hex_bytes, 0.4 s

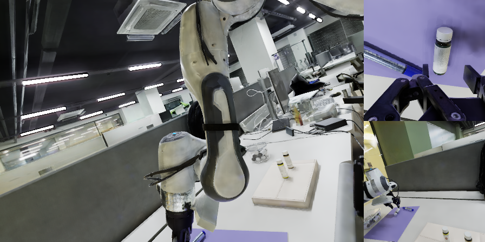R -151 370 472, -32 94 11, -33 0 -94, 48. Camera 425, -2 5 100, 92 39 0

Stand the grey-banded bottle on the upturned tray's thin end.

8727E99498008008006C0
